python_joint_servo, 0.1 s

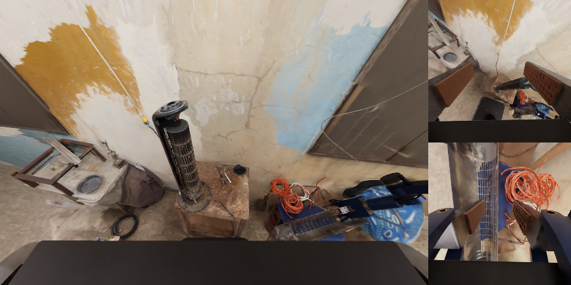R joints -63 21 -74 -8 -27 16, 319 -619 28, 19 33 -93, 93 23 28, 44. L joints -94 -12 -109 77 -131 110, 287 489 792, 74 -7 -67, 33 -83 45, 75. Torso joints 130. Base. Camera 21 2 858, 71 0 -71, 0 -100 0
right.servo_j([-1.094, 0.367, -1.288, -0.144, -0.469, 0.283])
right.gripper.move(0.044)
left.servo_j([-1.649, -0.201, -1.908, 1.350, -2.293, 1.917])
left.gripper.move(0.075)
torso.move(0.130)
base.move(0.000, 0.000, 0.000)

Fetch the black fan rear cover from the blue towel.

right.servo_j([-1.096, 0.374, -1.269, -0.139, -0.471, 0.276])
right.gripper.move(0.045)
